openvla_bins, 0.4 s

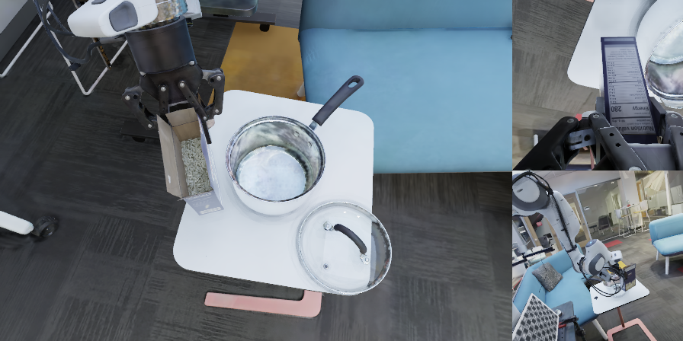R -98 -48 484, 15 79 59, 97 -22 5, 44. Camera 591, 0 -45 -89

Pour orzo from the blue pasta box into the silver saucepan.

144 90 105 183 152 138 8
